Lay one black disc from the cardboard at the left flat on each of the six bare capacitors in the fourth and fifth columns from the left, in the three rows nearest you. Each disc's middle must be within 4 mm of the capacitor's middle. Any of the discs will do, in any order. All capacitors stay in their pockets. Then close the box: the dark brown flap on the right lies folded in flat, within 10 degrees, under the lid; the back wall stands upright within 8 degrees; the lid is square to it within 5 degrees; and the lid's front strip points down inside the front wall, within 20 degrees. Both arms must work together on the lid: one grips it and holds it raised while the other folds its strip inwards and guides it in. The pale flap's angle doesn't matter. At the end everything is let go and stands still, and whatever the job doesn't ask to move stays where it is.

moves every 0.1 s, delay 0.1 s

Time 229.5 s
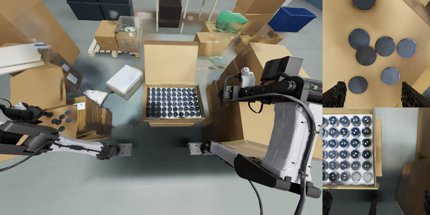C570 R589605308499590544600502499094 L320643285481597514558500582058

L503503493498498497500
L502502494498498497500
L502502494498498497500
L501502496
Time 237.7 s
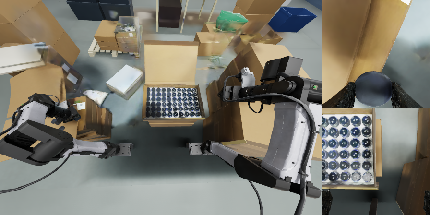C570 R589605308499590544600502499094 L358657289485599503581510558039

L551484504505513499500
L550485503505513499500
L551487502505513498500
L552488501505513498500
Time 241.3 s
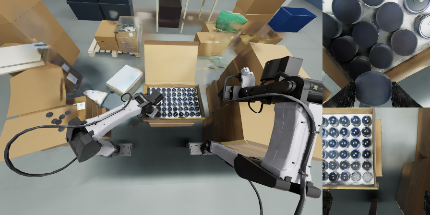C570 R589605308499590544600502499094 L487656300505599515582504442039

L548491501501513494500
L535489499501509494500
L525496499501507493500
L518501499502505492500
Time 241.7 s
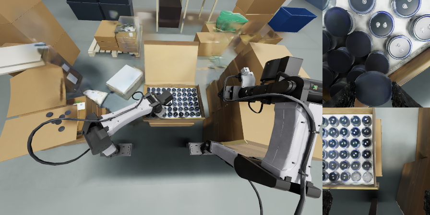C570 R589605308499590544600502499094 L500658301508599515575504434039

L519506500502505492500
L518510497501505493500
L516509496501504494500
L515505496501504493500
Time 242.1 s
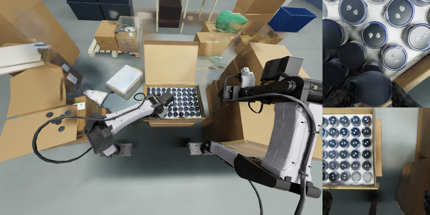C570 R589605308499590544600502499094 L503662302511598517573503432039

L513502497501503493500
L511499497500503494500
L510499496500503495500
L508501495500502495500
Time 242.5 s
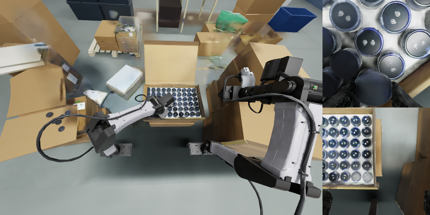C570 R589605308499590544600502499094 L505664302514597518572503431039

L507502495500502495500
L506502494500502495500
L507498495500502495500
L507495495500502495500
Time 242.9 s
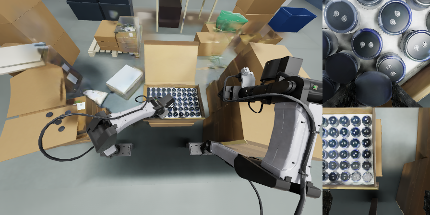C570 R589605308499590544600502499094 L505667302514597519572503431039

L507493495500502495500
L506494495499502496500
L505494494499502496500
L505493495499502497500
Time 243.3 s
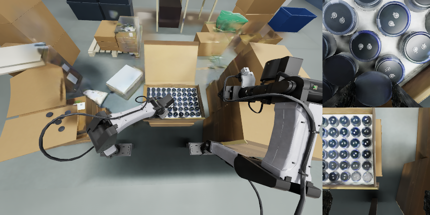C570 R589605308499590544600502499094 L506667302516597519572502430039

L503493497500501497500
L502492499
L501492500
L501491501
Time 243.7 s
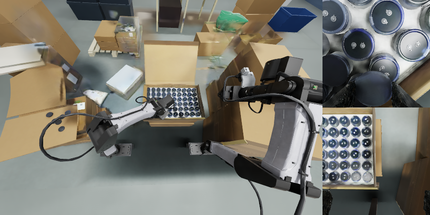C570 R589605308499590544600502499094 L507668301517597517571500430039

L501492501
L501494501
L500498501
hold
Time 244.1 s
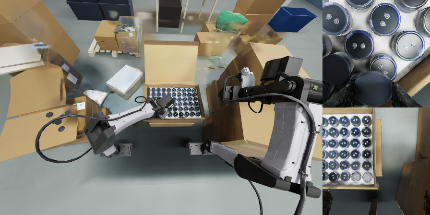C570 R589605308499590544600502499094 L507666301519597518571499430039

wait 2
L506503500500501500500
L511505499500502500500
L515506499500503501500
L513506500
L510510503
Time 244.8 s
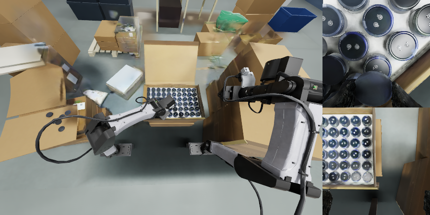C570 R589605308499590544600502499094 L509665300520596518569499428039

L504516503498500503500
L503519503497500504500
L503518503497500504500
L503516504498500503500
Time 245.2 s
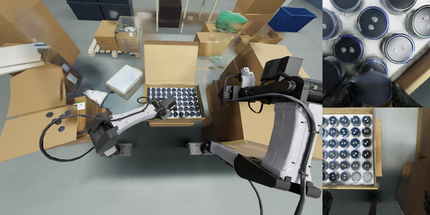C570 R589605308499590544600502499094 L510667300519597517569499428039

L503515503498500503500
L503515503498500503500
L503514504498500503500
L503511504
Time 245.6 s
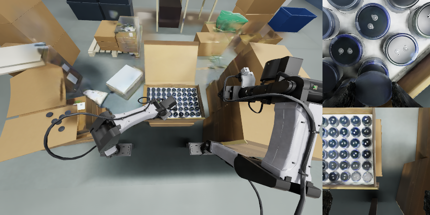C570 R589605308499590544600502499094 L510669300518597516569500428039

L503509504
L503509503
L502509503
L501508502
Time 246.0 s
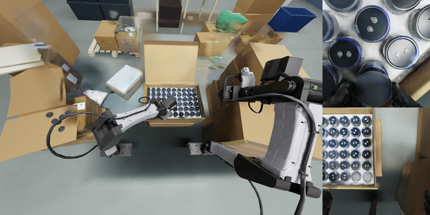C570 R589605308499590544600502499094 L511670300517597516569500428039

L499505501
L499502500
hold
L498501500
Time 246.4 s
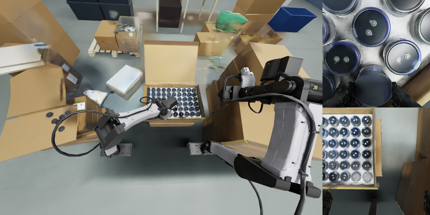C570 R589605308499590544600502499094 L511671301517597516569500427039

L498501500
hold
hold
hold
hold
L499496499501500499500
L499491499
L499490499501500498500
L499489499
L499492499
L499496499501500499500
L499498499500500500500
L499501499
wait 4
L498501499
L498501499
L498501499
L498501498
L498502498
L498501498
L498501499
hold
hold
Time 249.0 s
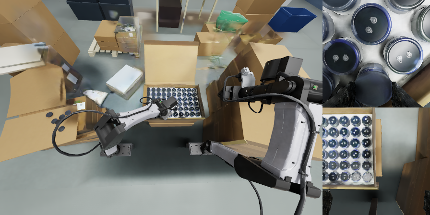C570 R589605308499590544600502499094 L511672300516598515569500427039

hold
L501498501
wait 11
L501499500500500500514
L501499500500500500506
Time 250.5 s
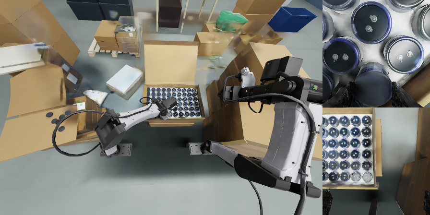C570 R589605308499590544600502499094 L511672300516598515569500427041

hold
L501498501
L501498501
L501498501
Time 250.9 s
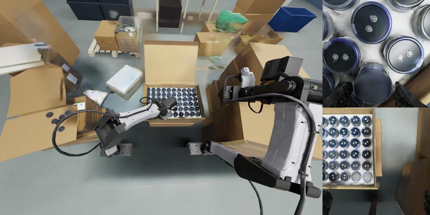C570 R589605308499590544600502499094 L511672300516598515569500427045

L502498501
L502492502501500498500
L502487502502500497500
L499477501
L498467500501499499500
L481457497500495500500
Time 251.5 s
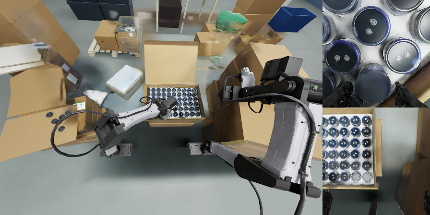C570 R589605308499590544600502499094 L511670301517597516569500427045

L465454494499491501500
L449468490498487503500
L441485489497484504500
L440502487495484506500
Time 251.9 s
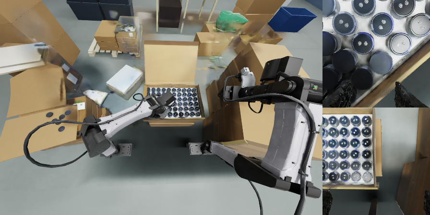C570 R589605308499590544600502499094 L505654301520596519573499432045

L443509487495484506500
L446507490497483505500
L447504491498483504500
L447502492499483504500
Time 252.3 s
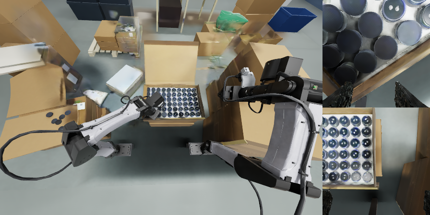C570 R589605308499590544600502499094 L489655297514597518582498442045

L446503492499483504500
L446504491499483505500
L446505490499483505500
L445505489498483505500
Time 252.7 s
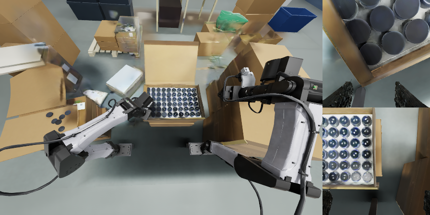C570 R589605308499590544600502499094 L475653296512597520589498455045

L446506489498484505500
L446506488498484505500
L446507487497484505500
L446507486497484505500
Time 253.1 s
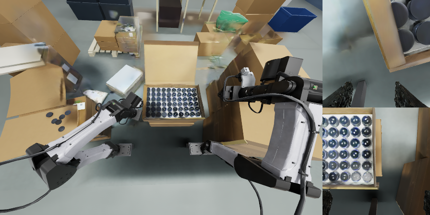C570 R589605308499590544600502499094 L461653294508597521595499470045

L446507486497485505500
L447507485497486505500
L449507484496487505500
L449508484496487505500
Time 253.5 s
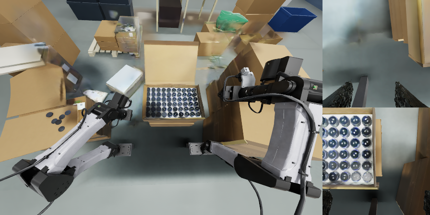C570 R589605308499590544600502499094 L446652292504597523599499487045

L450508483495488505500
L451509482495489505500
L452508481495489504504
L453508481494490504500
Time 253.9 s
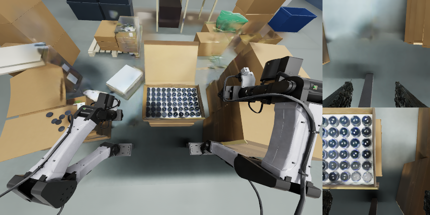C570 R589605308499590544600502499094 L430652291498597523600501504046

L455508481494490503500
L457509481494491502500
L457508481495491502500
L459508482495491501500
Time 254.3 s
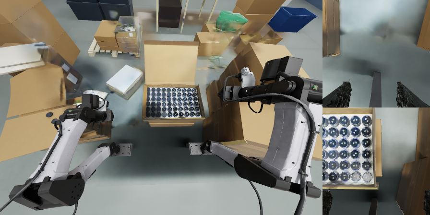C570 R589605308499590544600502499094 L415651288492597521598504519048

L461508483495491500500
L462508484496491500500
L462507487496491499500
L461505491497491499500
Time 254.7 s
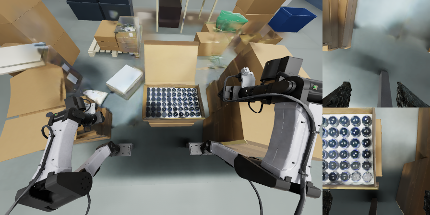C570 R589605308499590544600502499094 L400652283488598517594506533048

L460503494498491499500
L459501496499491500500
L458501497500491501500
L456501498501490501500
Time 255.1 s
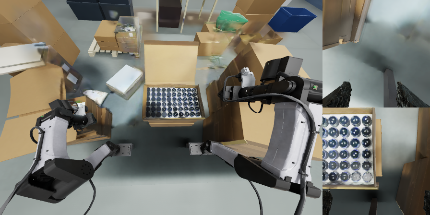C570 R589605308499590544600502499094 L387652280487598511589507546048

L456502498501490501500
L455502498501489501500
L455502498501489501500
L455502498501489501500
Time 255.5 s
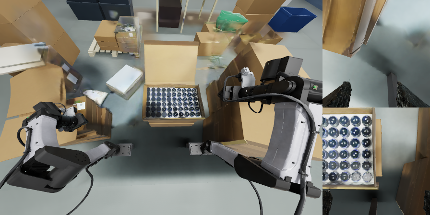C570 R589605308499590544600502499094 L374652278485598509582508557048

L454502497501488502500
L454502496500488502500
L455503495500488501500
L453503494499487501505
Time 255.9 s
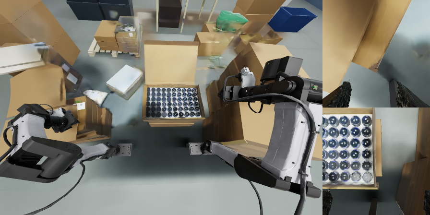C570 R589605308499590544600502499094 L360651276482598508574508567048

L453504492499486501505
L454505492499485501500
L455509490499485501500
L457512490498485501500
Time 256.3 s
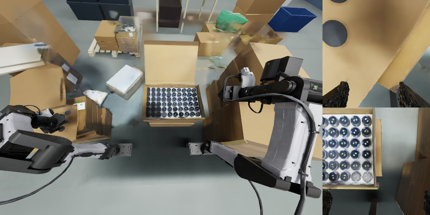C570 R589605308499590544600502499094 L345651276480598507565508575053

L461514490498486501500
L470512492498488501500
L476516493499491501500
L480518494499493502500
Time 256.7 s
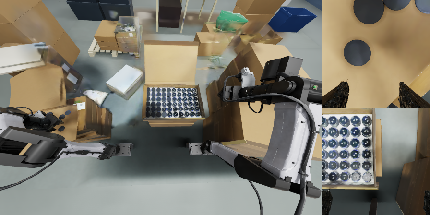C570 R589605308499590544600502499094 L335653274479598504557508582053

L481520494499494502500
L482520494499494502500
L484519494499494501500
L486518494498495501500
